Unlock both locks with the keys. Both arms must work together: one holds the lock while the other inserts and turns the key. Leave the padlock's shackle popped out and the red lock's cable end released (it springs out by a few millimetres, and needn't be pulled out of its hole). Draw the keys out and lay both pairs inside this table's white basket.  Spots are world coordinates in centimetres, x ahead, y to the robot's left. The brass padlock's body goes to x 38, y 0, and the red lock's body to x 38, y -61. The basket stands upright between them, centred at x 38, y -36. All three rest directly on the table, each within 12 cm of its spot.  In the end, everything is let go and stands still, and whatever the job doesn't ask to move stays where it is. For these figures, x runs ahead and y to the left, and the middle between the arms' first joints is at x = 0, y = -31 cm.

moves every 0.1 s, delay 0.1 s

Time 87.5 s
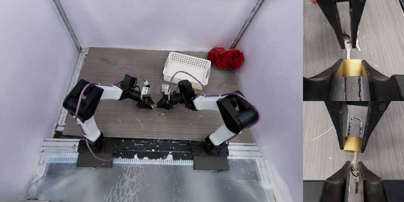C562 R512708355407538505506502600015 L508709353591535480480496402030

L503498507503498500490
L503498506503498500490
L503498506503498500490
L502498504
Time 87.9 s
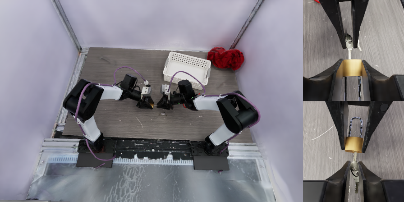C562 R512708355408538505506502600015 L508709354592536481482496402030

L501498503
L498500502
L498501501
L498501501
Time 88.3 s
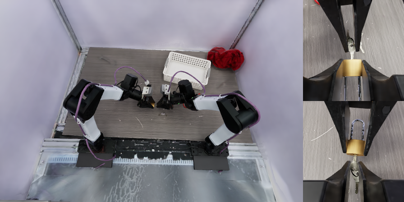C562 R511707355407537505506502600015 L509708354592535482482499402030

L498500501
L498501500
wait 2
R498500500
R496500501
R494500501
R492500501
R491500501
R490500502
R491499503492500502500 L499500500504500500490
R492499504484499503500 L500500500507500499490
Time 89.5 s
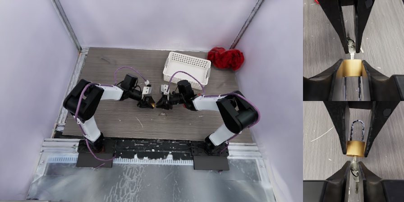C562 R511708355408538505507502600015 L509709354592536482482498402030

R493499504477499504500 L499500499511501499490
R496498503473498505500 L499499498514501498490
R497497501471498505500 L500498498516502497490
R498498500470498505500 L502498496516502497490
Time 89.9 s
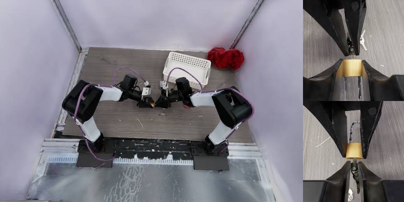C562 R509708356407536499507520598015 L508709355592537487484504401030

R499499498469498505500 L502499495516503497490
R500500497468498505500 L503500494515503497490
R500500498468498505500 L503499494516503497490
R500499499469498505500 L503499495516503497490
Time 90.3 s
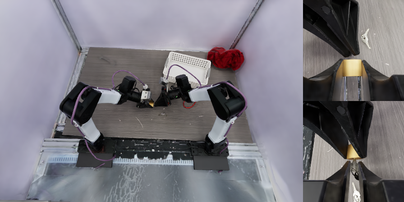C562 R508709357405530491506546589015 L508709355592537491484516403030

R500497498485498503500 L503498496510503498490
R500496497502498501500 L503497497502503498490
R500495497516499500500 L503496498497503499490
R501495497524499499500 L503496498493503499490
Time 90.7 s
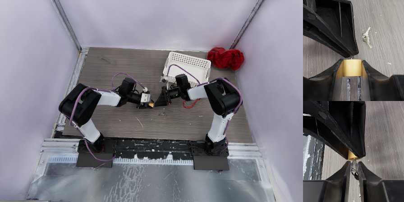C562 R509709357404526486504558581015 L508710355593537493484522404030

R500496496528500497500 L502497497489503499490
R499499494529499496500 L501500495486502500490
R499503493529499496500 L501503493484503500490
R499504492529499496500 L501505493483502501490
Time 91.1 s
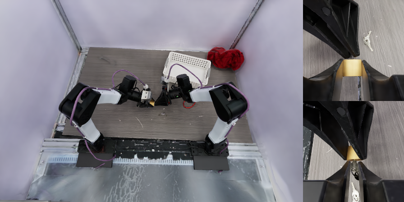C562 R509707357405531494506536593015 L509707356593536490483517403030

R500504493530499496500 L501505494483502501490
R499503495531499496500 L500503496483502501490
R500502497523499497500 L500502498488501500490
R502502499515499499500 L500502498492501500490
